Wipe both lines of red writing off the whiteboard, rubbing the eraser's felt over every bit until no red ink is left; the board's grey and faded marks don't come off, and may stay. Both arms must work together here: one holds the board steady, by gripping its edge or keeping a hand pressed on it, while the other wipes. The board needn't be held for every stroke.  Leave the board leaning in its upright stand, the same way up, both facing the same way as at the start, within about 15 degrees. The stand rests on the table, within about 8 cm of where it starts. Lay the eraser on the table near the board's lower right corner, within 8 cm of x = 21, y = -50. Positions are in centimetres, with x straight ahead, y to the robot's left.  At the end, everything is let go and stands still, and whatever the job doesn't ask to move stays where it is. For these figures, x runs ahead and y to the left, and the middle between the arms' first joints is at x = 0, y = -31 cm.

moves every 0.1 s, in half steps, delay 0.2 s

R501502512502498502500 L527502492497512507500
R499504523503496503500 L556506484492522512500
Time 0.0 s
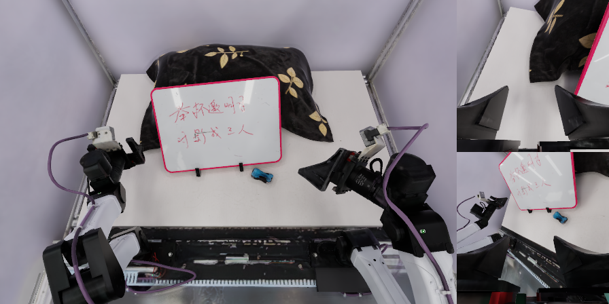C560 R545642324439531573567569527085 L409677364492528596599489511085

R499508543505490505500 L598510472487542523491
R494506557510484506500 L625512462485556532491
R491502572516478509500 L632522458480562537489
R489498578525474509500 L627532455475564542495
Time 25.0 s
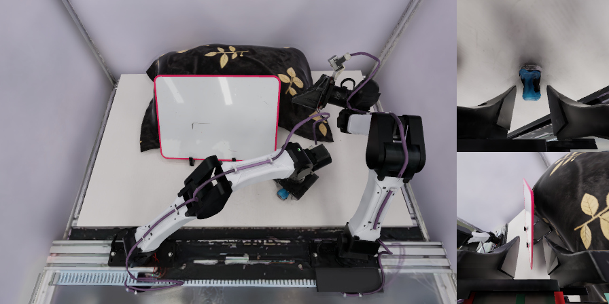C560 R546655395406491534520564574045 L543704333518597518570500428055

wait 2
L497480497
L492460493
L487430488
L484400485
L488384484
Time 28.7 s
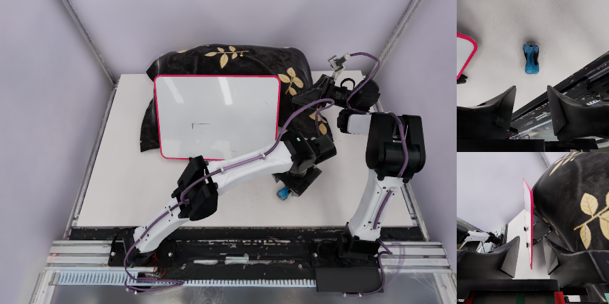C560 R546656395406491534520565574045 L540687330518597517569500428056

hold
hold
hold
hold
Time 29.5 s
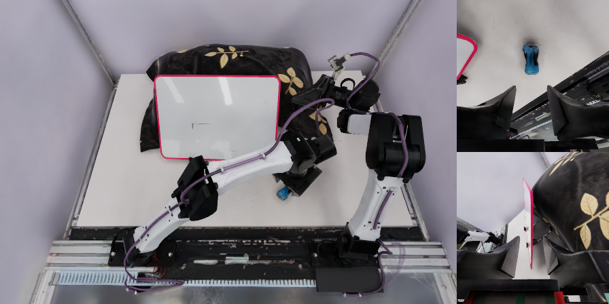C560 R546656395406491534520565574045 L541687330518597517569500428056

hold
hold
hold
hold
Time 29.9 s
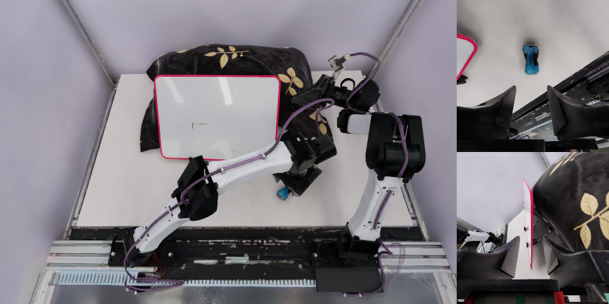C560 R546656395406491534520565574045 L541687330518597517569500428056

done
